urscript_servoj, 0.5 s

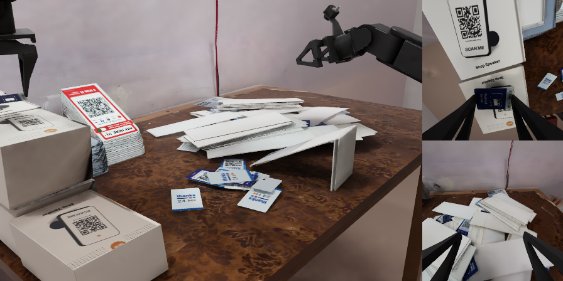R joints 3 4 -3 -112 -6 0 43, 437 -234 193, 92 0 -39, -1 -100 -1, 99. L joints 61 -56 -59 52 72 -21 -82, 500 517 217, 6 -2 -100, -23 -97 0, 54. Camera -189 734 358, 68 -65 -33, -69 -72 -1
servoj([0.0461, 0.0750, -0.0448, -1.9632, -0.0983, 0.0022, 0.7485]) # right
rq_move(2) # right
servoj([1.0582, -0.9852, -1.0243, 0.9152, 1.2593, -0.3586, -1.4233]) # left
rq_move(118) # left

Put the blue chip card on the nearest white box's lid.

servoj([0.0421, 0.0737, -0.0434, -1.9664, -0.0966, 0.0011, 0.7556]) # right
servoj([1.0659, -0.9802, -1.1416, 0.8847, 1.2963, -0.3593, -1.3541]) # left
rq_move(145) # left
